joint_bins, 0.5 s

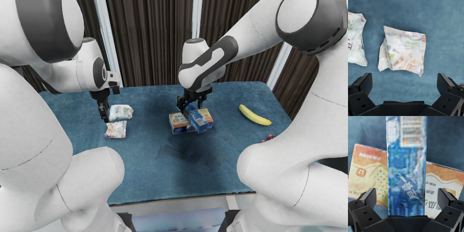R joints -29 21 48 -130 -24 138 145, 490 -75 102, -5 -2 -100, -45 89 0, 81. L joints 29 -6 -23 -150 -4 145 41, 429 299 142, 0 0 -100, -97 -22 0, 85. Camera -205 21 749, 71 -1 -70, -2 -100 0

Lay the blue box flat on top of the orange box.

105 87 155 133 177 99 93 244 128 128 128 128 128 128 128 254
